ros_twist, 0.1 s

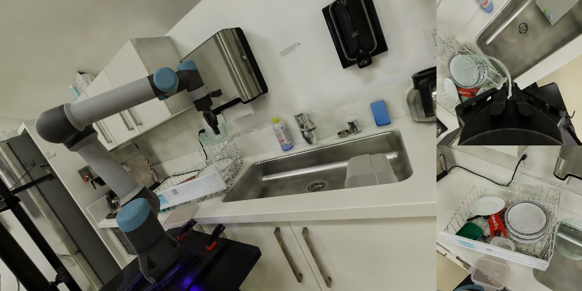R 439 -86 462, 7 13 -99, -46 -88 -14, 6. Camera -191 -807 572, 63 76 -18, 63 -63 -45

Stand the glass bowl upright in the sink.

twist: {linear: {x: 0.076, y: -0.058, z: -0.110}, angular: {x: 0.00, y: 0.00, z: 0.00}}
gripper: {position: 0.000}
